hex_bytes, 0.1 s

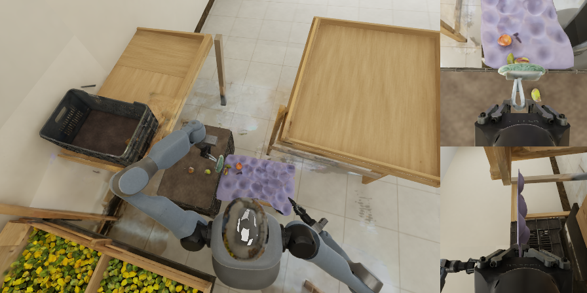R 284 1330 215, -59 -11 80, -13 99 4, 5. L -188 1080 426, 5 100 -2, -26 -1 -97, 26. Camera 1552, -10 91 41, 99 11 0

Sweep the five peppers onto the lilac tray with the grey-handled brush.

7BC8037C97EB81A80EFFF68086D8047F88067E6FFF
